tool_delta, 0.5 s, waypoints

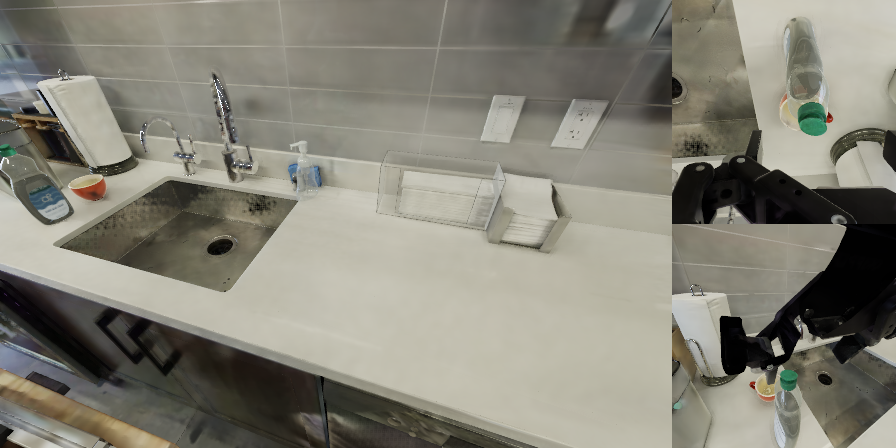R -860 197 631, 14 94 32, -92 0 40, 89. Camera 482, -1 61 79, 100 2 0

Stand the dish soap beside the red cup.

done
